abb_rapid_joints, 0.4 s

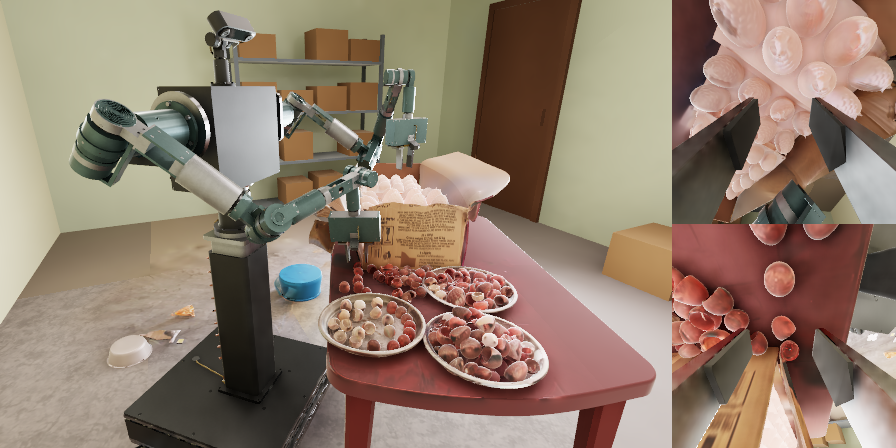R joints -43 109 31 -63 34 93 143, 366 108 73, 4 17 -98, -98 -17 -7, 50. L joints -141 -72 121 -111 -58 138 -23, 450 374 327, 0 0 -100, -58 -82 0, 40. Camera 672 -925 578, -32 88 -34, 94 34 0
T_ROB_R: MoveAbsJ [-43.3,109.0,31.1,-63.3,33.9,92.9,143.2], vmax, fine, tool0;
T_ROB_R: g_MoveTo 49.8;
T_ROB_L: MoveAbsJ [-141.5,-71.8,120.6,-110.8,-58.4,138.3,-22.7], vmax, fine, tool0;
T_ROB_L: g_MoveTo 40.2;

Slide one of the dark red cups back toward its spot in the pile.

T_ROB_R: MoveAbsJ [-43.7,109.1,30.9,-62.4,33.7,92.0,142.5], vmax, fine, tool0;
T_ROB_R: g_MoveTo 44.2;
T_ROB_L: g_MoveTo 40.1;
